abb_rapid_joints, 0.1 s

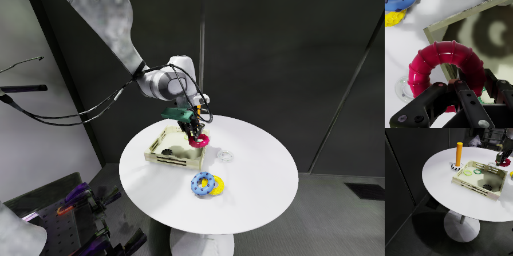R joints 11 23 -10 -123 0 151 -7, 596 -6 119, 9 -8 -99, -17 98 -9, 29. Camera 215 -397 477, 61 63 -48, 72 -70 0
MoveAbsJ [11.1,23.4,-10.5,-122.9,0.1,151.3,-7.4], vmax, fine, tool0;
g_MoveTo 28.9;

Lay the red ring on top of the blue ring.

MoveAbsJ [15.1,16.7,-21.1,-141.2,-11.8,171.1,-1.3], vmax, fine, tool0;
g_MoveTo 0.0;
